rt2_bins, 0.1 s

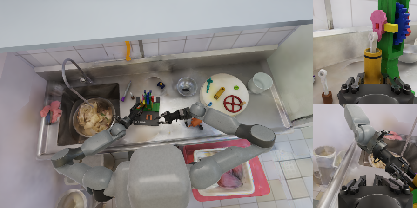R 336 -45 200, -4 88 -47, 98 12 13, 24. L 505 38 119, 76 -60 -27, -62 -79 0, 38. Camera 75 -44 1285, 34 -2 -94, -10 -100 -2

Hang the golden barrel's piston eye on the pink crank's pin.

0 128 128 128 128 128 128 186 128 127 128 128 128 128 255
